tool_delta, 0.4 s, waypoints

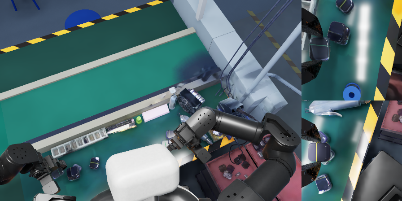R 115 1125 297, -11 99 11, -73 0 -68, 44. L -418 1125 164, 1 100 0, -82 1 -57, 51. Camera 1227, 0 91 42, 100 0 0

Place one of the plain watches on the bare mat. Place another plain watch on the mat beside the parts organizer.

R411527551498498483487 L467535548499501494489
